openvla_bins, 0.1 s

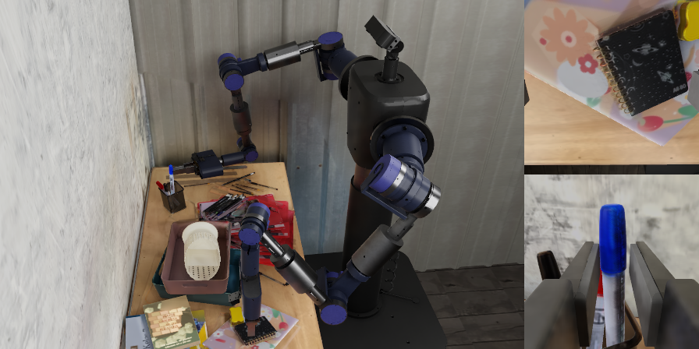R -332 -15 2117, -93 20 -30, -36 -48 80, 16. L -34 398 1527, -2 81 58, -10 -58 81, 90. Camera 1333, 0 -83 -56

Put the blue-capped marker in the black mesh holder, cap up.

128 132 131 128 128 128 26 128 128 128 128 128 128 254
